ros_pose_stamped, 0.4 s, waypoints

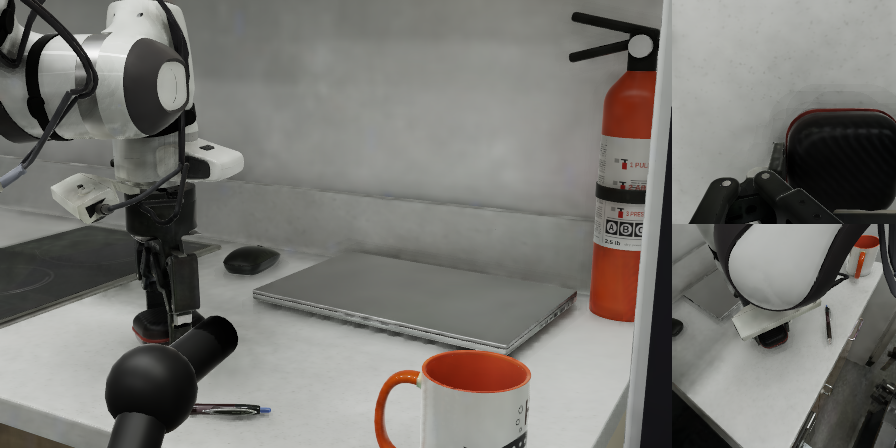R 526 162 29, 1 -1 -100, 49 87 0, 74. Camera -117 -449 350, 83 51 -23, 52 -85 0
pose: {position: {x: 0.5259, y: 0.1618, z: 0.0291}, orientation: {x: 0.255, y: 0.967, z: -0.002, w: 0.006}}
gripper: {position: 0.0739}

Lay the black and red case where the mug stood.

pose: {position: {x: 0.4972, y: 0.1119, z: 0.0375}, orientation: {x: 0.324, y: 0.946, z: 0.001, w: -0.001}}
gripper: {position: 0.0336}
